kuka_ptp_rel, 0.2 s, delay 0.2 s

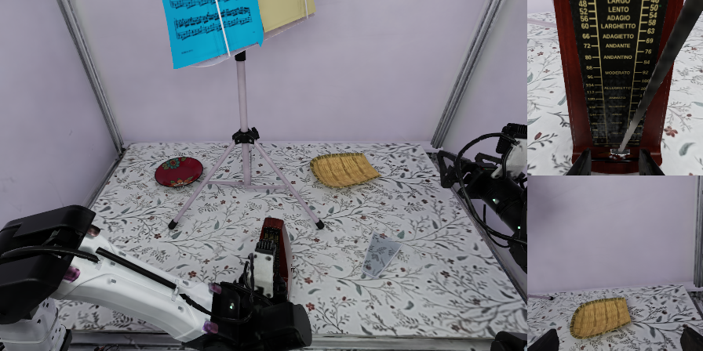R joints -5 50 25 26 -15 12, 335 -379 272, 98 18 1, 18 -96 -19, 91. L joints -87 109 61 -15 -61 -60, 168 19 89, 89 -18 -41, -19 -98 1, 37. Camera -177 10 653, 76 3 -65, 3 -100 -1

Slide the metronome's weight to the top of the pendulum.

L: PTP_REL {A1 0.00, A2 -0.06, A3 -0.11, A4 0.11, A5 0.01, A6 0.04}
L: GRIP(36.5)
